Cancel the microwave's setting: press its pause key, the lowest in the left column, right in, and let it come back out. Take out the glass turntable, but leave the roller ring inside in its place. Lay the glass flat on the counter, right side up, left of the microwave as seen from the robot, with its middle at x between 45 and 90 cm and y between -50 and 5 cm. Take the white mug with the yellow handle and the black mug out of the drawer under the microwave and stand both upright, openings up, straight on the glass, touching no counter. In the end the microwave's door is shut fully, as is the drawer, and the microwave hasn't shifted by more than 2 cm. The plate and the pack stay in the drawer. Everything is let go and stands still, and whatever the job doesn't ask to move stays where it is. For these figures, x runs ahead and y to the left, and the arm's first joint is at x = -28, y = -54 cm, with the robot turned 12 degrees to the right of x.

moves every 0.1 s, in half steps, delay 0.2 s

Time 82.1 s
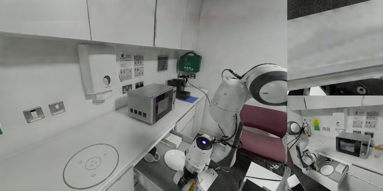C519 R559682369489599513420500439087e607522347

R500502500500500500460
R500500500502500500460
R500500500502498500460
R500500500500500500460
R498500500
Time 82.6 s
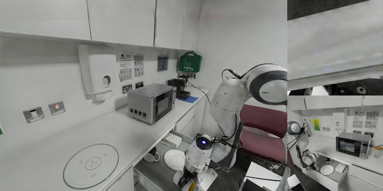C519 R559682369490599514420500440081e607522348

hold
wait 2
R496468501
R494434503
R495392505
R500356510
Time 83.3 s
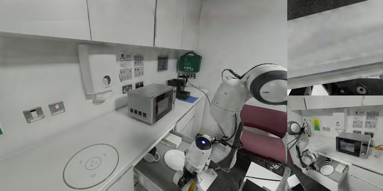C519 R558681369490599513419500441081e611520346

R508334515506496501490
R517328516508494499490
R518328511508494499490e638436330
R515326508508494499490e634456330
R507334507506494501490
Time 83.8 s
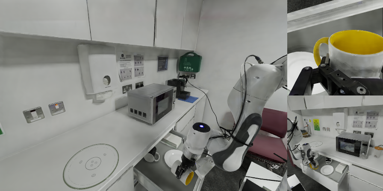C519 R556658371490599511419498441081e630509337

R501344504506496501490
R498392502506496501490
R496432503
R492466503
R492484503
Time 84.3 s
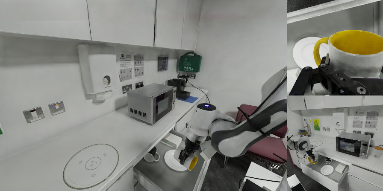C519 R557635371491599514420501440081e646505317

R490490503
R488488504
R488488504
R488488504
R490490503
